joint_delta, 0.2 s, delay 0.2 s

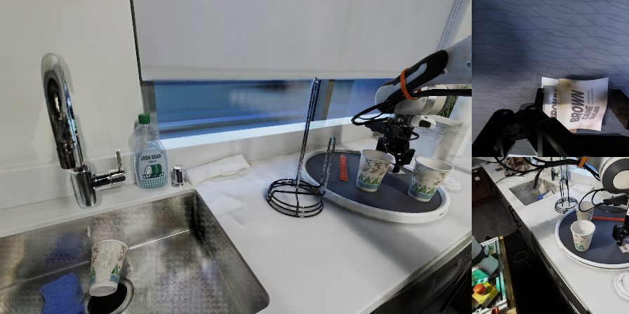R joints 0 41 -31 -87 21 122 67, 639 -294 29, -2 -3 -100, 97 -23 -2, 67. Camera 146 547 392, 84 -36 -41, -37 -93 5

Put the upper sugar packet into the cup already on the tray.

R486510512510516505490446
